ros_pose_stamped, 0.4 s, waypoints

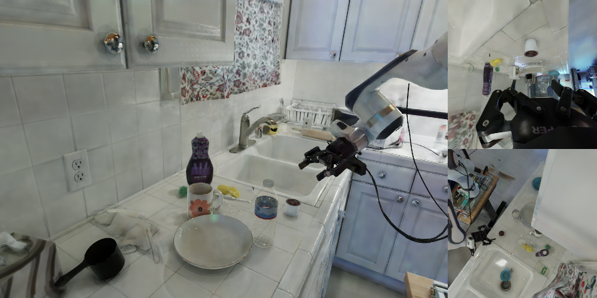R 469 -300 147, 60 64 -49, -73 68 0, 87. Camera 384 535 509, 40 -85 -34, -90 -44 3
pose: {position: {x: 0.4685, y: -0.2997, z: 0.1475}, orientation: {x: -0.343, y: 0.791, z: 0.202, w: 0.464}}
gripper: {position: 0.0875}

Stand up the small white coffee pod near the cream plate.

finished: true
